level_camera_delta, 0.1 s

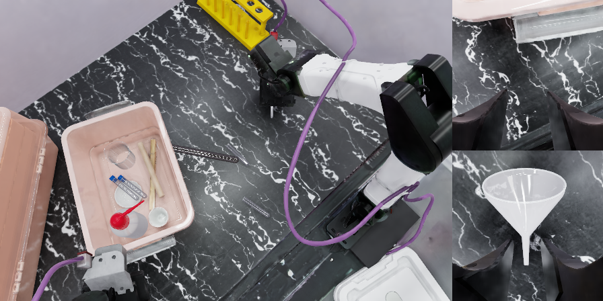R 128 754 378, 2 90 43, 100 -1 -3, 32. L -173 642 -79, -12 83 55, 98 0 21, 45. Camera 776, 0 95 30, 100 -1 0

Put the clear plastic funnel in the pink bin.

R500500500500500500468 L500500500500500500501
